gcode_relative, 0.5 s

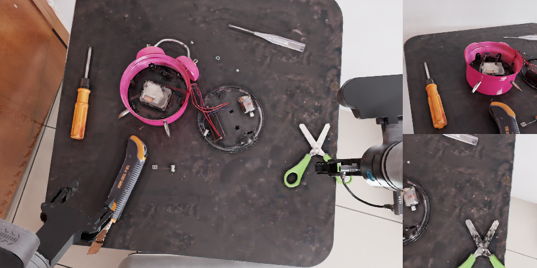R 245 -201 84, 13 3 -99, 5 -100 -3, 66. L 197 193 82, 65 -32 -69, -40 -91 5, 55. Camera 144 11 840, 20 1 -98, 0 -100 -1

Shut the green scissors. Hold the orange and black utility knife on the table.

T1 G91 G1 X-19.1 Y12.6 Z-11.5 A-0.9 B4.8 C-1.3 S65.6
T2 G91 G1 X-23.0 Y-12.1 Z-14.6 A1.5 B0.0 C0.2 S54.0
